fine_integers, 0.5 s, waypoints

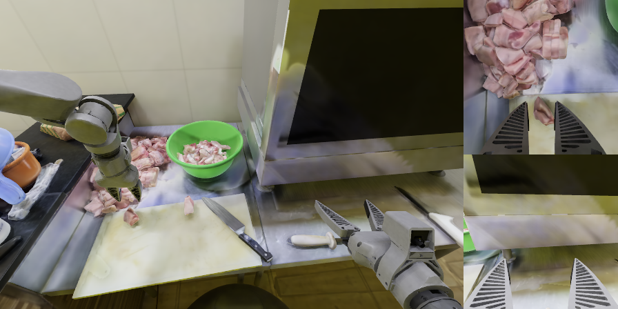R 345 -263 195, 93 -1 -37, -1 -100 2, 119. L 437 379 99, 12 19 -97, 13 -98 -17, 51. Base. Camera 59 27 625, 75 1 -66, 1 -100 0
34461,-26325,19509,25777,142,17536,11909,43651,37891,9895,-29469,-1739,-1923,5102,0,0,0

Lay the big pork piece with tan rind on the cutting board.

34468,-26331,19491,25770,142,17543,11910,60837,40736,12410,-25226,4011,-3233,5180,-17,26,0
